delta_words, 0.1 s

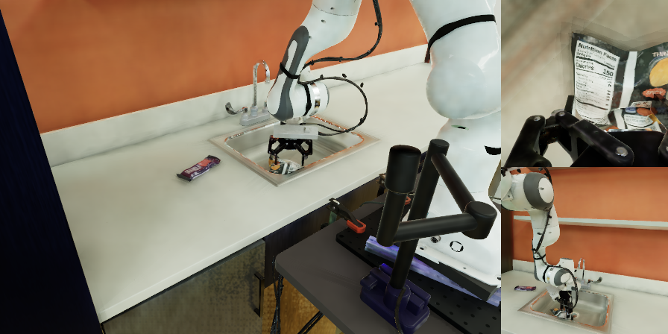R 136 620 1069, 0 100 0, -100 0 5, 83. Camera 657, 0 51 86, 100 -1 0

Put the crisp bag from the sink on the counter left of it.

R right 0 tipaway 0 close 3
